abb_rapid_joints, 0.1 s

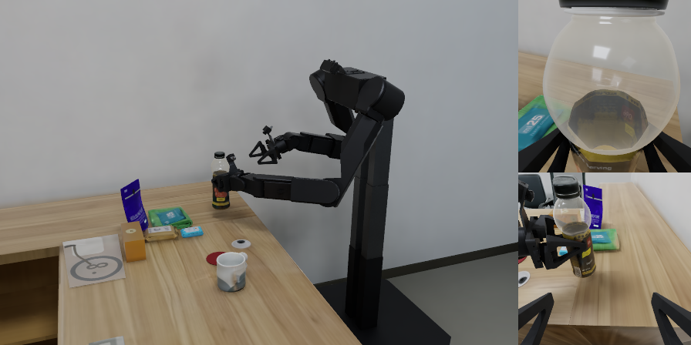R joints 26 6 -3 -130 -7 -1 36, 309 -221 216, 93 3 -36, 2 -100 -1, 99. L joints 31 -1 -42 65 20 -30 -10, 481 -154 169, 39 -90 -20, -92 -40 1, 66. Camera 970 1697 895, -31 -89 -34, -94 33 0
T_ROB_R: MoveAbsJ [25.8,6.0,-2.7,-130.4,-7.2,-1.1,36.0], vmax, fine, tool0;
T_ROB_R: g_MoveTo 99.2;
T_ROB_L: MoveAbsJ [30.5,-0.6,-41.7,65.0,19.7,-30.4,-10.2], vmax, fine, tool0;
T_ROB_L: g_MoveTo 66.1;

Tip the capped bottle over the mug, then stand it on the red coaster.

T_ROB_L: MoveAbsJ [25.5,-6.5,-36.8,73.5,21.1,-25.6,-12.2], vmax, fine, tool0;
T_ROB_L: g_MoveTo 25.0;
